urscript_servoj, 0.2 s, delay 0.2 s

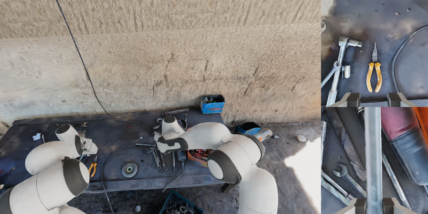R joints 15 28 15 -116 -4 140 105, 514 -8 116, -8 4 -100, -49 -87 0, 18. L joints 29 7 -2 -136 1 142 73, 453 533 186, 0 0 -100, -4 -100 0, 29. Camera -45 29 1133, 68 0 -73, -4 -100 -3
servoj([0.2605, 0.4959, 0.2583, -2.0166, -0.0736, 2.4463, 1.8412]) # right
rq_move(197) # right
servoj([0.5118, 0.1162, -0.0416, -2.3661, 0.0092, 2.4799, 1.2800]) # left
rq_move(159) # left

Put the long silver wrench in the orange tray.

servoj([0.1308, 0.3660, 0.2827, -2.1334, 0.0176, 2.4019, 1.6852]) # right
rq_move(255) # right
